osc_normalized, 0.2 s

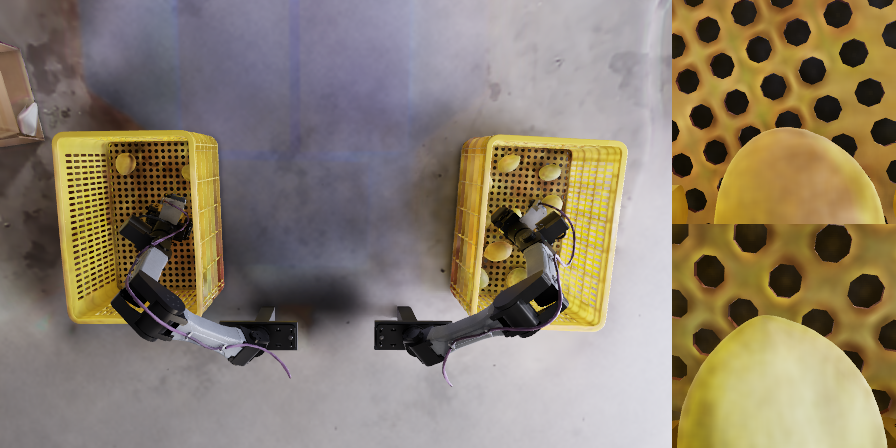R 289 -510 36, 20 3 -98, -63 -76 -15, 64. L 320 474 49, 43 0 -90, -34 -93 -16, 74. Camera 489 -1 1500, -14 0 -99, 0 -100 0

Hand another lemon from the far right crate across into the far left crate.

[-0.002, -0.001, 0.000, -0.005, 0.004, -0.002, -0.12, -0.001, -0.005, 0.000, -0.014, 0.003, 0.000, -0.61]
